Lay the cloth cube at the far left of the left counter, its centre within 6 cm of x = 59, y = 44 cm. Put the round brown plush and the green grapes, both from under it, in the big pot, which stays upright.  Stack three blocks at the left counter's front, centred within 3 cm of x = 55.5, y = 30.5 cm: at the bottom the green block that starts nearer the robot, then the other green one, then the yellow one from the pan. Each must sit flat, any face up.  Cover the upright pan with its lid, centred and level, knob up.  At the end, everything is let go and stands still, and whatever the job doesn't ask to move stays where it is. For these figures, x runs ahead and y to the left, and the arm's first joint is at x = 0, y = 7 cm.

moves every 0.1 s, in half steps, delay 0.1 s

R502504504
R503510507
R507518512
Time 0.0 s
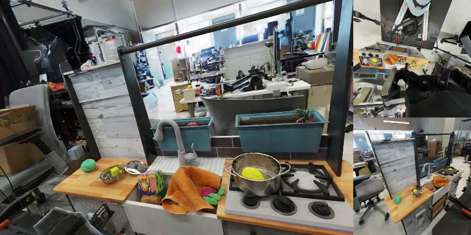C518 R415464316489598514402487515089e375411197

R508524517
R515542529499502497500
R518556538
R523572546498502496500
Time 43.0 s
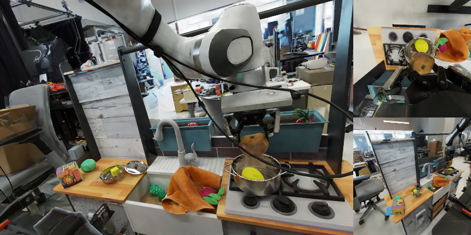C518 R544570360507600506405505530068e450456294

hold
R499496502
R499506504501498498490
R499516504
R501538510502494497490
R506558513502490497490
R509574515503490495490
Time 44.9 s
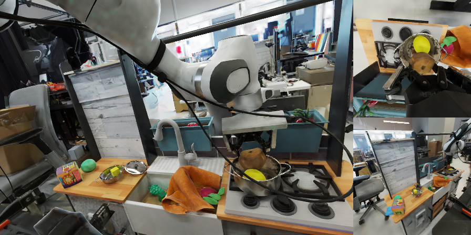C518 R543584363509599506404507527068e451467296

R505552492
R505550492
R505548492
R505548492
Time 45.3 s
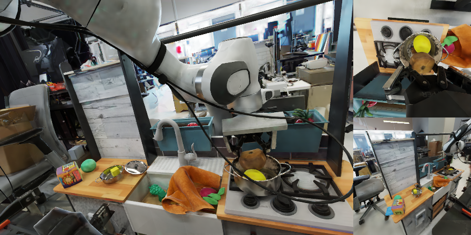C518 R544585363509599506404507527068e451468296

R504548491
R504546491
R504546491
R504546491500498500516
R504546491500498500516
R504546491500498500516
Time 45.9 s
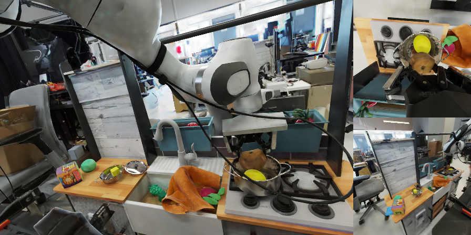C518 R544585363509599506404507527071e451469296

R505542492503498499510
R512524500
R514504507
R514488512
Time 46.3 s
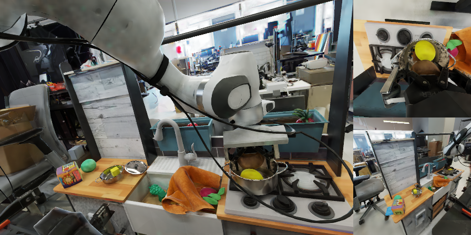C518 R543592360508600505404507527084e452472296

R508484513
R502488508
R496496502
R494502498
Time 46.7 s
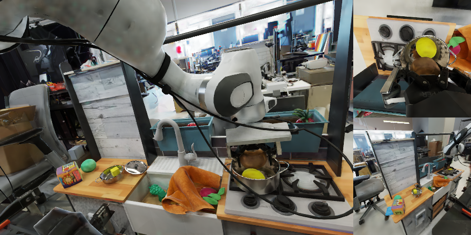C518 R545591362510599507404507526084e452473295

R493502496
R493502496
R493502496
R493502496
R493502496
R496500495
R495500497
R497498498
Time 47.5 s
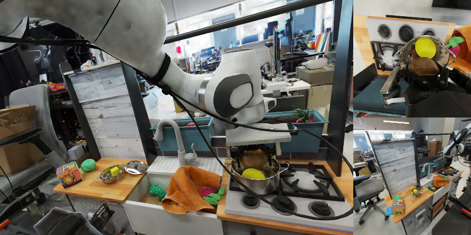C518 R544591362509599507404507526084e452473295

R497498498
R498496499
R498496499
R498496499
R498496499
R498496499
R498496499
R498496499
R498486496
R497476493
R498456489
R497440486
R494420487
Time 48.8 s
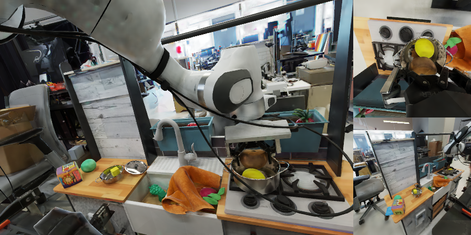C518 R544588362509599507404507527084e452469295

R492406487
R472408491499506502500
R453418491498514503500
R432446494499530504500
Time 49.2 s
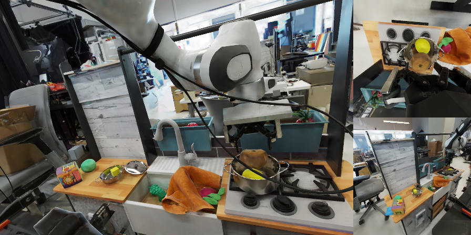C518 R544575361509599508404506527084e451458294

R418468497499542504500
R415490499501552506500
R420500502503556502500
R427504505504560501500
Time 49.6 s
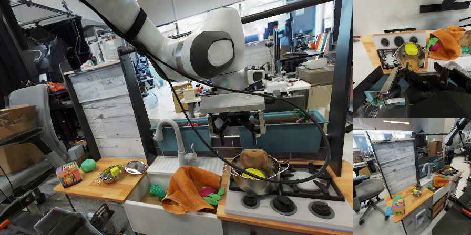C518 R532570361505600505410502543084e446447295

R432504506504560501500
R436502511506562499500
R438500514506562499500
R439498517506560499462
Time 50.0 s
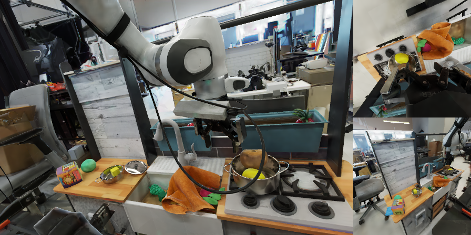C518 R520571362503600504425500566084e440441298

R439498520506560499462
R441500524506560499465
R444500528507562497475
R446500532507562497484
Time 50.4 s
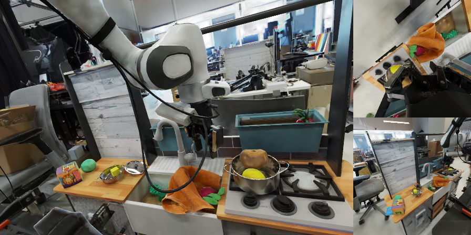C518 R508572364502600504447498585057e434438301

R448502533507560497494
R448502535507560497500
R450502536507560497500
R450500539507560497500
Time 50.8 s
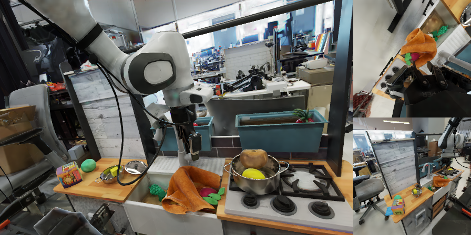C518 R497574367501600504472497596045e428436304

R451500542508560498500
R453500543508560498500
R453502543507560500500
R454502541506560499500
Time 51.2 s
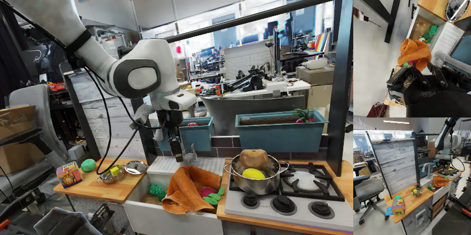C518 R487575372499600505500495600045e422435307

R453502543507560497500
R453502546507560497500
R452502548507560497500
R452502548507560497500
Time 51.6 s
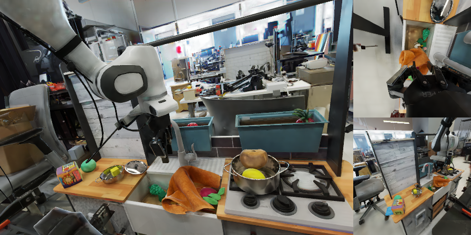C518 R477577376498600505528495596045e416434310

R455502547507562497500
R455506547507562497500
R455508547508560498500
R457516548508560498500
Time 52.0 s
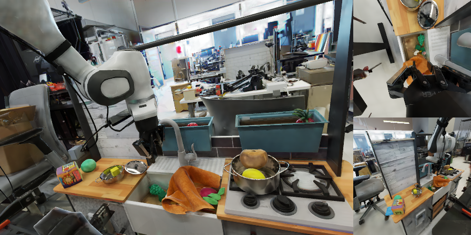C518 R466578380497600506554496584045e409434312

R459522548507560497500
R467536547508554495500
R471548548510546495500
R480570545516532494500
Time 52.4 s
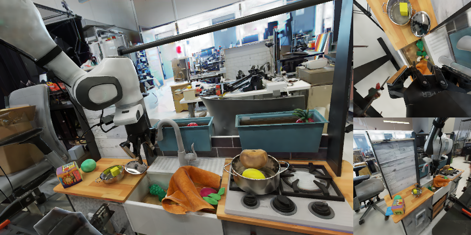C518 R456580384497600509574497567045e404435315

R487588542522520493500
R499582535519512493500
R512588529520508494500
R522588529523506494500
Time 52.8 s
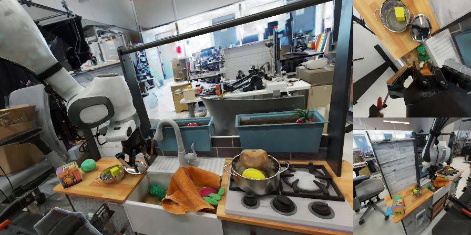C518 R450590386499599515580492560045e404441318

R529586533525504495500
R530578534522504495500
R533570534519506496500
R530562534518506495500
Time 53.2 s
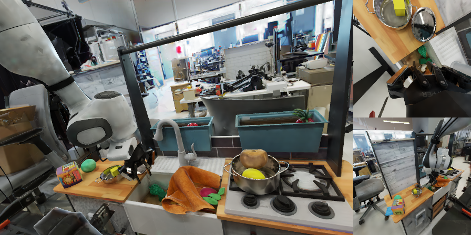C518 R450601386500597523580487559045e412448318

R529554533515506495500
R525550531515506495500
R527544527512506496500
R527540525510508495500
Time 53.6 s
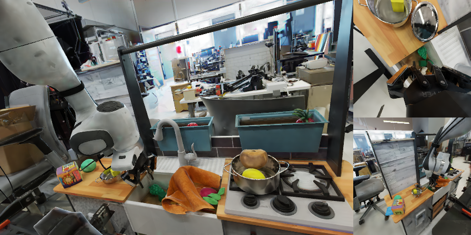C518 R450607387499596528579483559045e419454318

R529538521510508495500
R527538520510508495500
R526540519509508497500
R528534516508510495500
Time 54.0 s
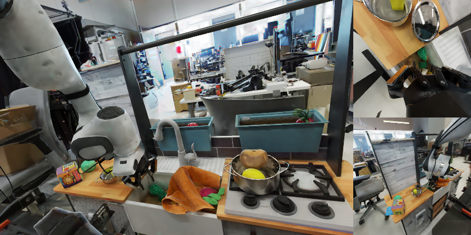C518 R450609388500595531579481559045e423457317

R531530515505510496500
R529524514505510496500
R527520513505508496500
R527518513505508496500
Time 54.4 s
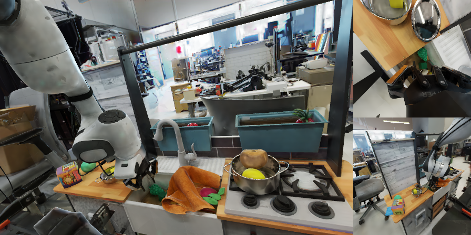C518 R450611389500595532579481558045e425460316

R527518510503508495500
R525518509502508497500
R520512510502506497500
R512506510
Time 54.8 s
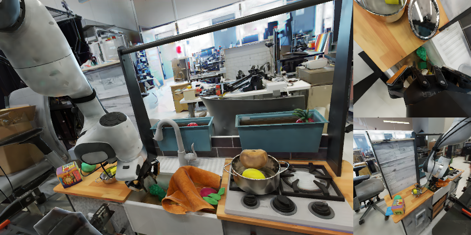C518 R452613389502594533580479556045e426462316

R507500507
R502496504
R499494502
R497494498
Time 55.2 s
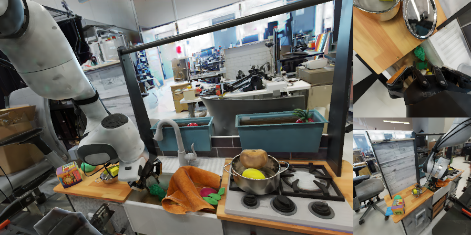C518 R454614390503594534581478554045e426464317

R495496497
R495496497
R495496497
R496496495
R498496496
R499496494
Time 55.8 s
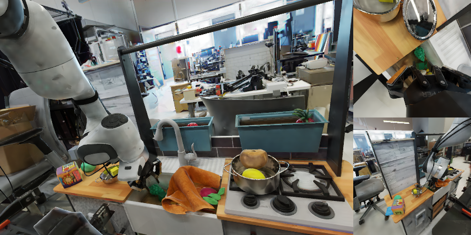C518 R454614391503594534581478554045e426464317

R501496496
R501496496
R501496496
R498496496
R498496496
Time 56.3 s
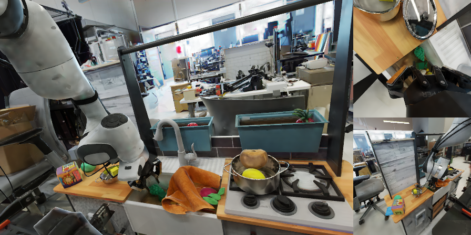C518 R454614391503594534581478555045e426464317

R497498498
hold
hold
hold
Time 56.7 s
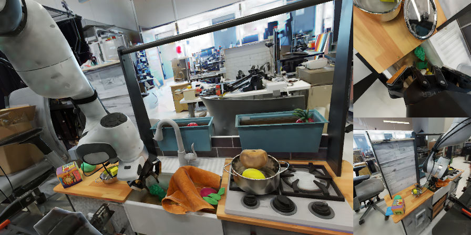C518 R454613390503594533581478555045e426463317

hold
R501506503508498503500
R501512506516498505500
R503518509523496508500
R515526510528494509500
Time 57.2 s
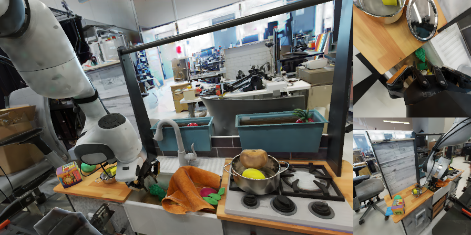C518 R451613390502593536580477555045e430465314

R525532514532494509500
R527536518537496510500
R522542524532498506500
R522548529524500504500
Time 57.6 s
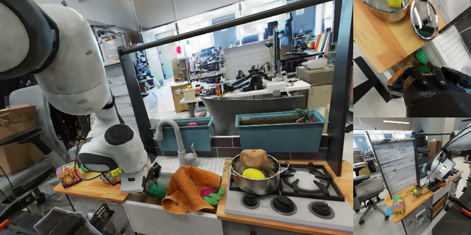C518 R451616391494588548579475556045e448475301

R521550538517504499500
R521548548510504495500
R522542550508506495500
R528532542506506494500
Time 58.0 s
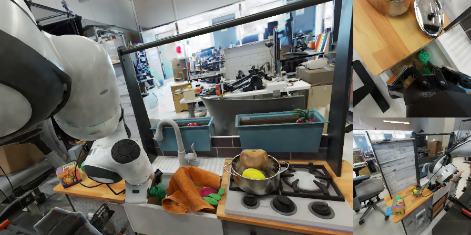C518 R450622392491584553579474555045e452486295

R529530536506506494500
R532530528505506496500
R534530525505506496500
R532532524505504496500
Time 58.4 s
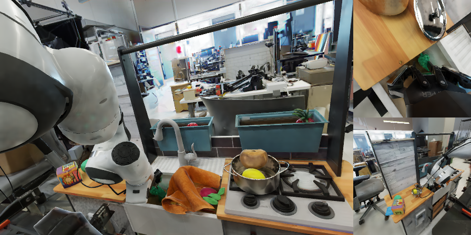C518 R449625396492584554579473555045e450489297

R531532522504504498500
R530532524
R530528520
R529528514
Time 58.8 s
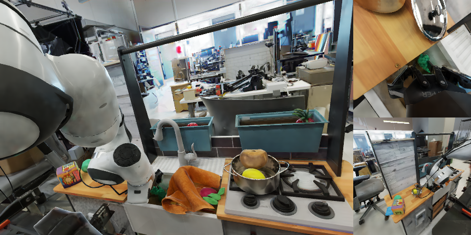C518 R450626398492583555579472554046e448491298

R525528509
R523528505
R523528505
R523528505
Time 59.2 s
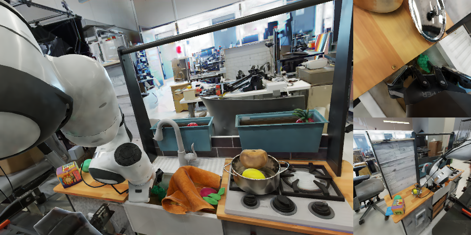C518 R450626399493583555579471554046e448492299

R521528504
R521528501
R519526500
R517524499
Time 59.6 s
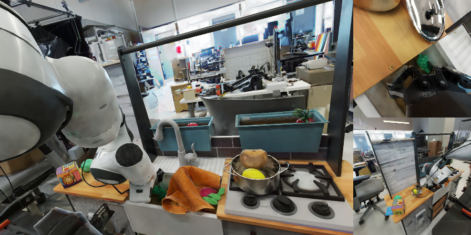C518 R451627400493583555579471554046e447492299

R516524498
R516524498
R516524498
R513514499
R510506499504502498500
R510496499
R512486500507502497500
R519486500507504497500
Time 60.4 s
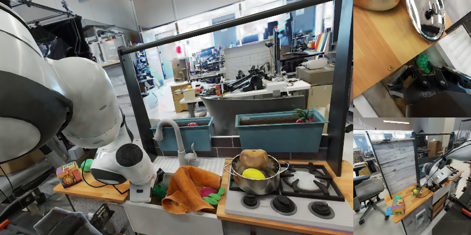C518 R451627400493583555579471554046e447493299

R527486499507504497500
R539486499505504496500
R542486499505504496500
R536486500505504496500
